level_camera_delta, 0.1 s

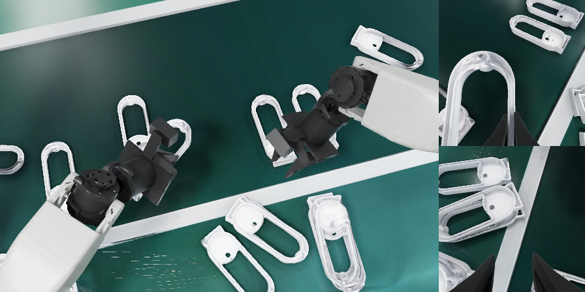R 119 875 378, -48 82 -31, -54 0 84, 36. L -88 862 384, 48 66 58, 76 2 -66, 6. Camera 1008, 0 90 43, 100 0 0

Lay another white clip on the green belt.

R469500466502458498501 L454511519493460501494
